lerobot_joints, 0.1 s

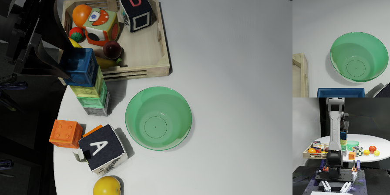R joints 3 108 79 -9 9 7, 510 4 207, 79 -12 -60, -15 -99 0, 50. Camera 645 -240 543, 2 43 -90, 100 -7 -1
{"j1.pos": 3.0, "j2.pos": 108.0, "j3.pos": 78.8, "j4.pos": -8.6, "j5.pos": 9.3, "j6.pos": 7.1, "grip.pos": 67}

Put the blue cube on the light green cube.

{"j1.pos": 2.9, "j2.pos": 108.2, "j3.pos": 78.8, "j4.pos": -8.7, "j5.pos": 9.0, "j6.pos": 6.8, "grip.pos": 14}
